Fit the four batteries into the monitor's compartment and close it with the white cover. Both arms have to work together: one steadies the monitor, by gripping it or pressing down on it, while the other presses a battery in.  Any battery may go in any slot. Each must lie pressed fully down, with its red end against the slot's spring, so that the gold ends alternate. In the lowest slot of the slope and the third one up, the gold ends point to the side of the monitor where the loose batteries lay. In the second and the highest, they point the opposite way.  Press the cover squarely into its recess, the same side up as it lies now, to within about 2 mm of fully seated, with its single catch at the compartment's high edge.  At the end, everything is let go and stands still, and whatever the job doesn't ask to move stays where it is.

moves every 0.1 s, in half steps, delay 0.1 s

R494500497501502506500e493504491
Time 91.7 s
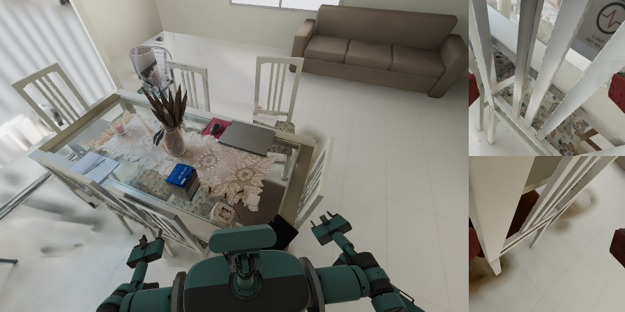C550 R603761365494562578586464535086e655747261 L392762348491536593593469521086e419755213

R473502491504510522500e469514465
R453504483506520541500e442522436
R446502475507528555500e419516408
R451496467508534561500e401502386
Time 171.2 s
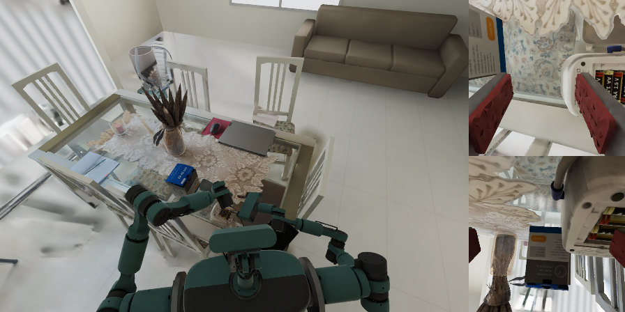C550 R495768393428554544454511412086e611751333 L468742389481591538587533464040e442636317

R560506608499520466500e445482527
R563508593493518465500e439480526
R563512571485514464500e435478524
R562518542479510466500e436474522
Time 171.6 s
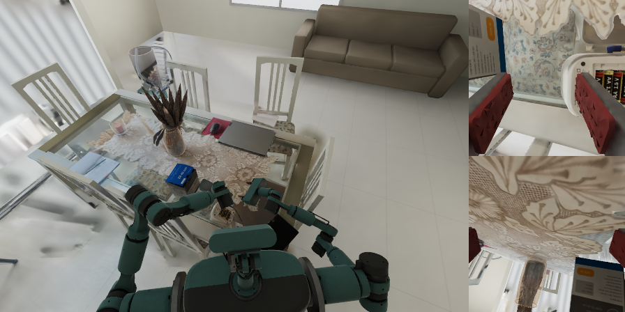C550 R509771415452572551447523418086e600747338 L468742389481591538587533464040e442636317

R553522513473504467500e438474518
R543524488469498471500e438472516
R531522469466494475500e443472512
R523520454466490479500e445472511
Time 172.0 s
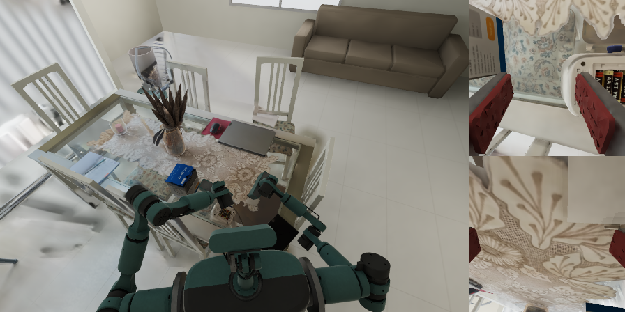C550 R521776416473590534452517414086e586741342 L468742389481591538587533464040e442636317

R513512447468486483500e453476505
R507508448471488487500e461478504
R504506460479490490500e474484503
R500502476488492495500e484490500
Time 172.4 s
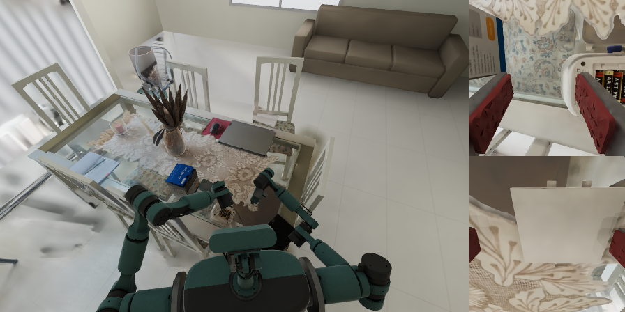C550 R524779405483598510461502408086e577737344 L468742389481591538587533464040e442636317

R499498492e494498499
hold
hold
hold
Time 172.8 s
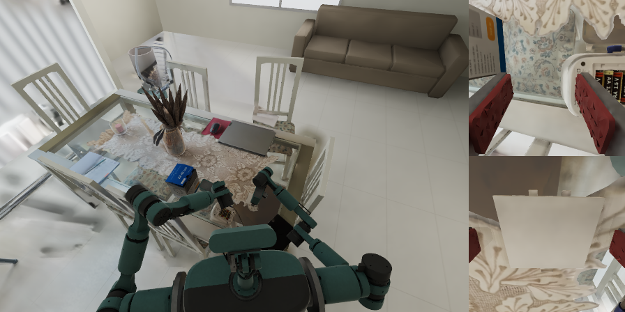C550 R524779403484598506463499407086e576736344 L468742389481591538587533464040e442636317

hold
R498504500
R498506500
R498506500
R498504500
R498504502
R496506502
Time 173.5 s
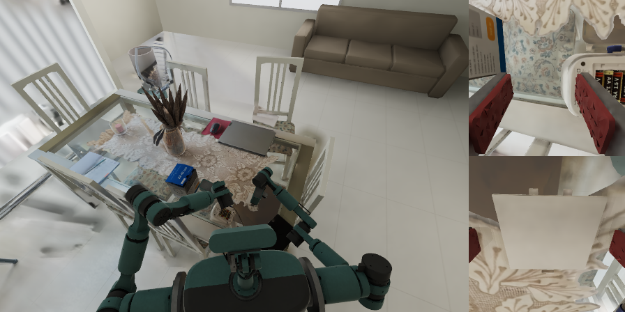C550 R524780403484598506463500407086e575736344 L468742389481591538587533464040e442636317

R496504500
R496504500
R498504500e487502493
R500506500e487504491
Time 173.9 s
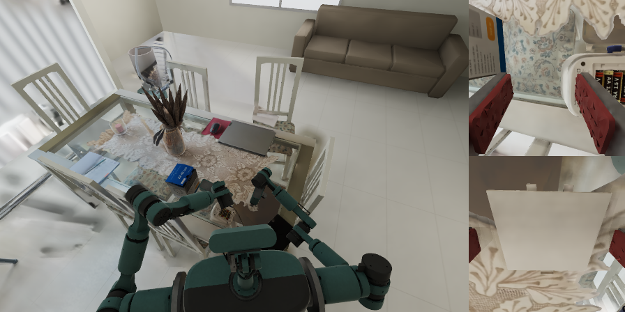C550 R523781404484598506463500407086e575736343 L468742389481591538587533464040e442636317

R498506500
R500506500
R500506500
R500506500
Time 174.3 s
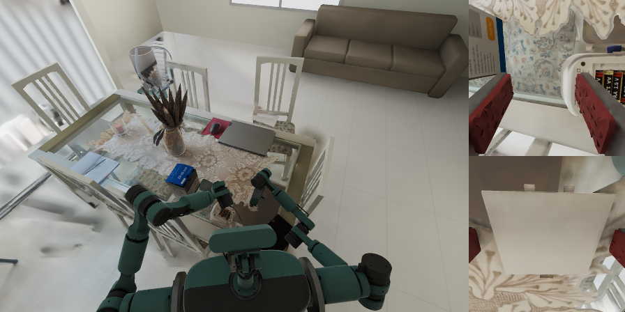C550 R523782403484598506463500407086e573737342 L468742389481591538587533464040e442636317

R500504500
R500504500
hold
R500504500
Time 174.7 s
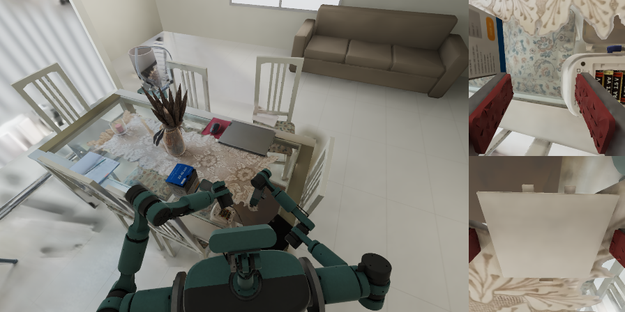C550 R523783403484598506463500407086e573737342 L468742389481591538587533464040e442636317

R500504500
R500504500
R500504500
R500500500
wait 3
R500500500500500500478
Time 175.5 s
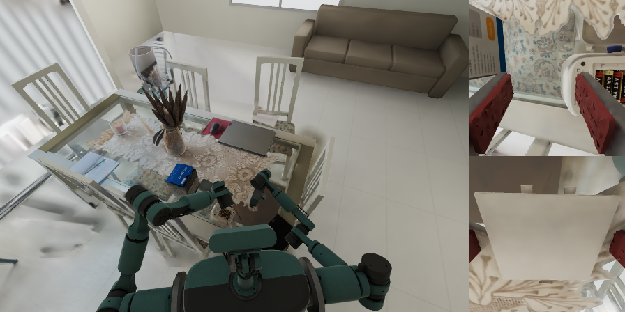C550 R523783403484598506463500407086e573737342 L468742389481591538587533464040e442636317

R500500500500500500478
R500500500500500500491
R500500500500500500494
R500488500500500500494
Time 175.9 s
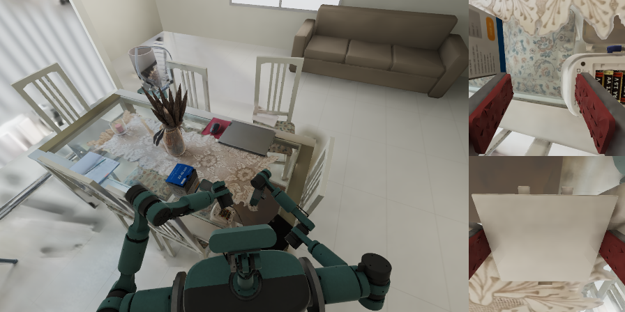C550 R523783404484598506463500407071e573737342 L468742389481591538587533464040e442636317

R498474498500500500494
R487440491500500500504
R477412486
R485446490
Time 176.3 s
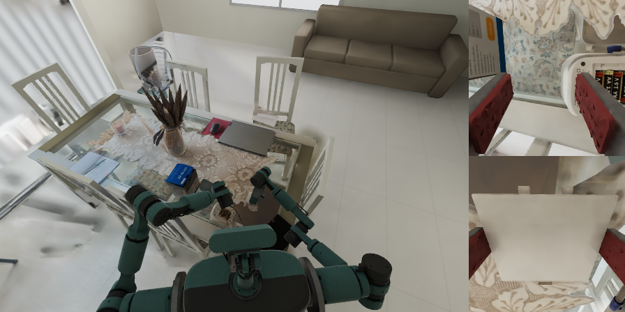C550 R521775402484599506463499407071e572735343 L468742389481591538587533464040e442636317

R494488497
hold
hold
Re508500505
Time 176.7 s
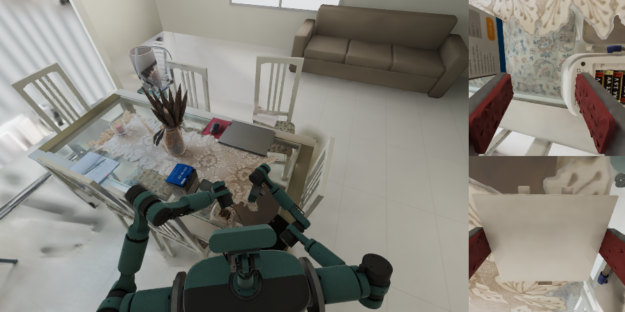C550 R520770402483598507463500407071e567733342 L468742389481591538587533464040e442636317

Re510500505
Re508500505
R486504495502500502500e497508492
R450510477509502511500e493530471
R407512449516504522500e491554447
R375508417517502532500e489564429
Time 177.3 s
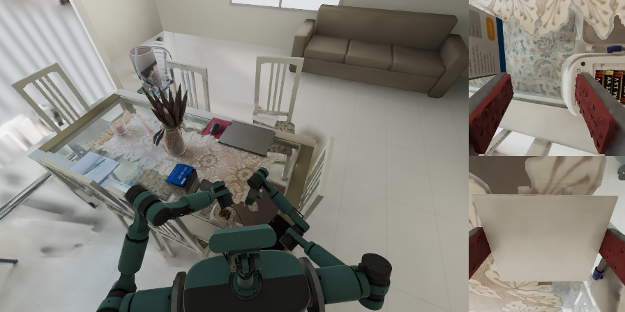C550 R512772398478597511462502408071e566737338 L468742389481591538587533464040e442636317

R367494399514498538500e489560423
R387482399509496535500e491546433
R429482427502498522500e492526455
R475492471499500508500e496508483
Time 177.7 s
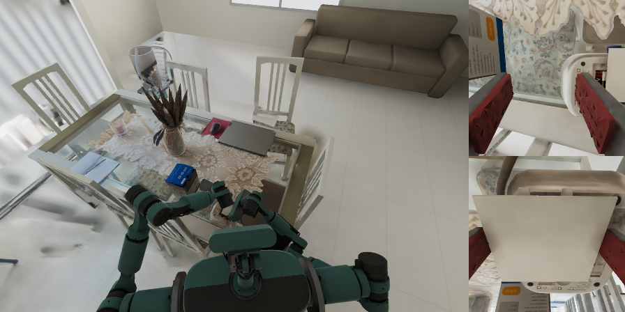C550 R487770378455587519462500408071e564748324 L468742389481591538587533464040e442636317

R496500496
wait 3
R498500502
R496502504
R496502504
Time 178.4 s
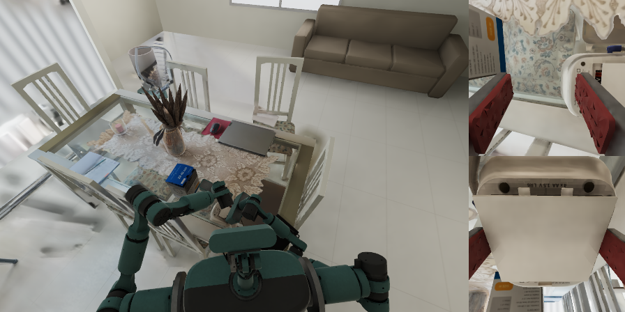C550 R485769376453586519462500408071e564749322 L468742389481591538587533464040e442636317

R496504502
R494504501
R494504503
R496502502
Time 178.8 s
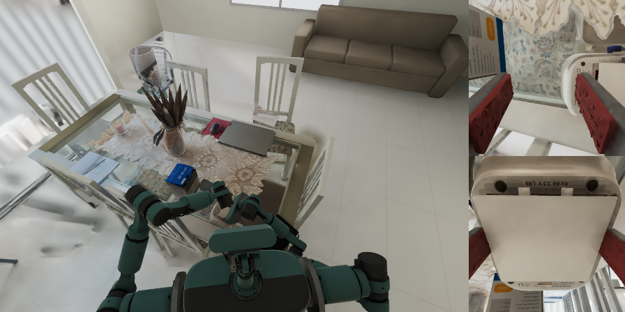C550 R484770376453586519461499408071e564749322 L468742389481591538587533464040e442636317

R498502500
R498504500
R498506502
R498506502
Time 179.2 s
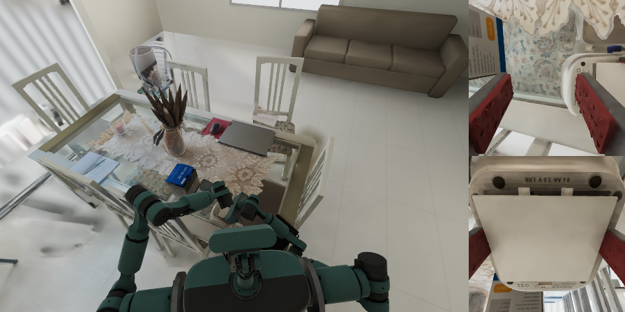C550 R483771377453586519461500408071e563749322 L468742389481591538587533464040e442636317

R498504500
R500502500
hold
Re495502491
Re495502491
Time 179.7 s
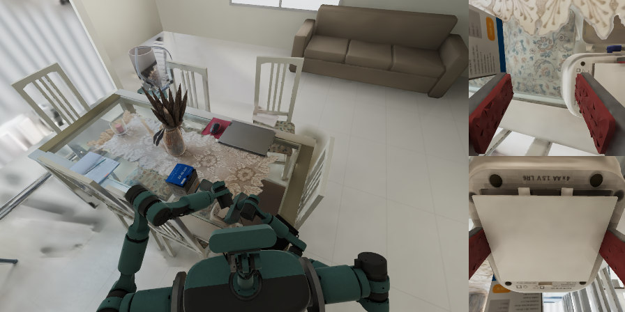C550 R483771377453586519462500408071e563749322 L468742389481591538587533464040e442636317

hold
hold
hold
R500500500500500502514
